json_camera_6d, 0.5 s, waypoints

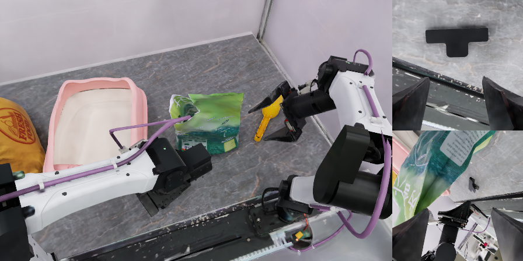R 177 -20 690, -63 22 74, 51 84 18, 82. L -83 170 669, -27 25 93, 75 -55 37, 65. Camera 745, 0 -55 -84
{"right": {"position": [0.177, -0.020, 0.690], "rotation": [0.587, -0.491, 0.644, 0.506, 0.843, 0.181], "gripper": 0.082}, "left": {"position": [-0.083, 0.170, 0.669], "rotation": [-0.602, -0.797, 0.046, 0.753, -0.547, 0.366], "gripper": 0.065}}

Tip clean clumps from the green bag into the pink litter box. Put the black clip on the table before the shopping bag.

{"right": {"position": [0.161, -0.031, 0.732], "rotation": [0.748, 0.166, 0.643, 0.121, 0.918, -0.379], "gripper": 0.082}, "left": {"position": [-0.087, 0.163, 0.666], "rotation": [-0.605, -0.796, 0.003, 0.738, -0.560, 0.376], "gripper": 0.064}}
